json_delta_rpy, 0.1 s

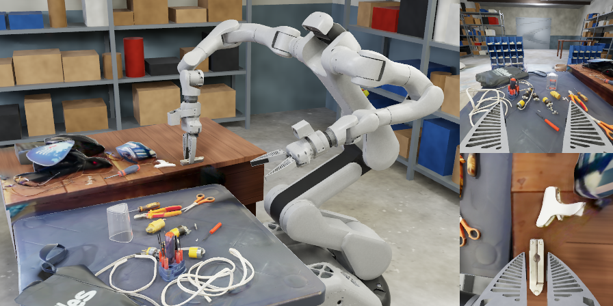R 440 -288 96, 8 9 -99, 15 -99 -7, 39. L 349 247 232, 94 -3 -33, -3 -100 1, 119. Camera 989 1682 864, -33 -88 -34, -94 35 0

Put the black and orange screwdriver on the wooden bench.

{"right": {"grip": 0.35}}
